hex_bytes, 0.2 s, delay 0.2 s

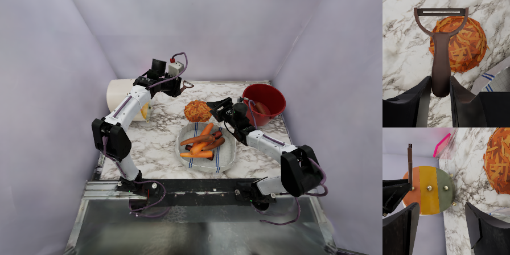R 109 646 490, -44 23 87, 35 93 -7, 61. L -69 611 569, 54 60 59, 77 -8 -64, 24. Camera 853, 0 87 49, 100 0 0

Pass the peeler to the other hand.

7D57DE91684280185A66481982F80D7C17F6845FFF
